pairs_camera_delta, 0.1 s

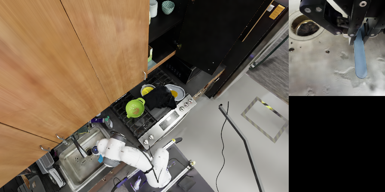R -445 571 1672, -10 33 94, 77 -57 28, 14. Camera 1817, 0 -44 -90

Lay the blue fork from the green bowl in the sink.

position x=-15 y=+2 z=+25 rotation rx=+1.4 ry=-0.2 rz=+1.1 grip=-14
